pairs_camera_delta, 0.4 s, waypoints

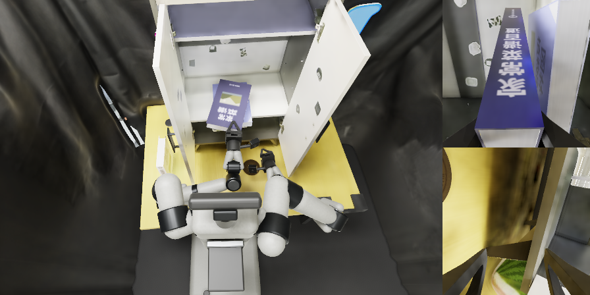R 230 37 1337, -18 -55 82, -21 -79 -58, 56. L 53 -97 1091, 1 -88 47, -2 47 88, 34. Camera 1321, -1 -48 -88

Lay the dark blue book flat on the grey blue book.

R: grip=+1 | L: position x=-4 y=-9 z=+8 rotation rx=-0.1 ry=+1.0 rz=-2.1 grip=-34
